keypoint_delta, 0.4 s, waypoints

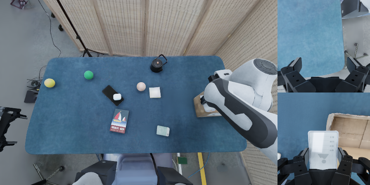R 377 642 197, 0 100 -3, 99 0 16, 53. L -466 508 40, 0 100 0, -11 0 -99, 85. Camera 833, 0 93 36, 100 0 0

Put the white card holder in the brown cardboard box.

R569486515537500515459500499
